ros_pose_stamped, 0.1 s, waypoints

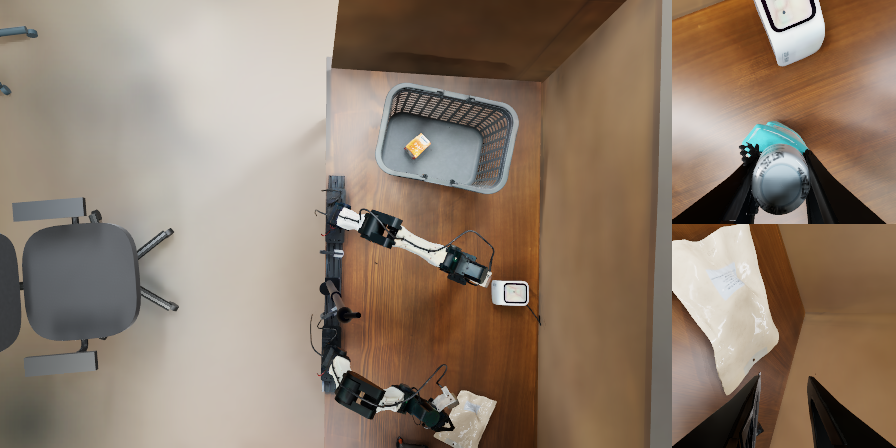R 411 -463 133, 76 -50 -42, 27 -34 90, 36. L 458 71 152, 48 -18 -86, -37 -93 -1, 35. Camera -56 186 2009, 3 2 -100, 100 3 3
right_pose: {position: {x: 0.4109, y: -0.4627, z: 0.1330}, orientation: {x: 0.768, y: 0.347, z: 0.286, w: 0.456}}
right_gripper: {position: 0.0360}
left_pose: {position: {x: 0.4584, y: 0.0713, z: 0.1520}, orientation: {x: 0.948, y: -0.181, z: 0.260, w: 0.046}}
left_gripper: {position: 0.0351}

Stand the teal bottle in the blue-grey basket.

right_pose: {position: {x: 0.4111, y: -0.4632, z: 0.1329}, orientation: {x: 0.768, y: 0.348, z: 0.286, w: 0.456}}
left_pose: {position: {x: 0.4605, y: 0.0708, z: 0.1548}, orientation: {x: 0.948, y: -0.173, z: 0.264, w: 0.046}}
left_gripper: {position: 0.0294}
